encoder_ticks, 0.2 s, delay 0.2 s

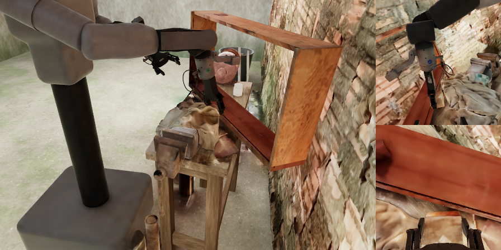R joints 66 5 -74 -49 55 68 8, 555 22 76, 19 18 -96, 71 -71 1, 62. L joints 35 46 8 -127 -5 0 -9, 363 118 189, 76 -60 -24, -64 -66 -40, 70. Camera 621 -882 516, -16 85 -50, 98 18 0
2801,2108,1203,1490,2678,2820,2137,62,2445,2571,2139,602,1989,2052,1948,70

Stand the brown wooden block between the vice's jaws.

2750,2233,1272,1257,2784,2776,1986,45,2445,2571,2139,602,1989,2052,1948,70
